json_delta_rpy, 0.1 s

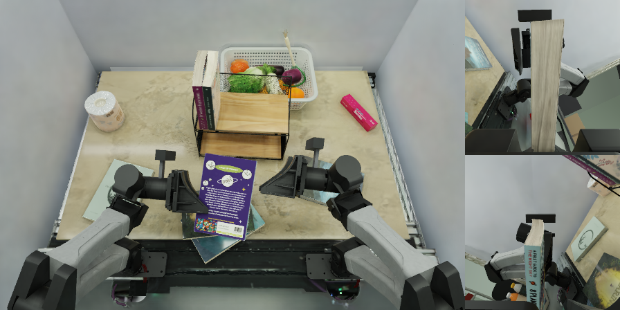R 142 -69 245, 12 99 3, 45 -3 -89, 69. L 97 81 221, -10 -99 4, -47 8 88, 17. Camera -154 8 959, 49 0 -87, 1 -100 0

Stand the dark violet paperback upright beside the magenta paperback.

{"right": {"position": {"x": -0.5, "y": -0.2, "z": 0.2}, "rotation": {"roll": 0.0, "pitch": -0.1, "yaw": -0.1}, "grip": 0.94}, "left": {"rotation": {"roll": 0.0, "pitch": 0.0, "yaw": 0.2}, "grip": 0.00}}
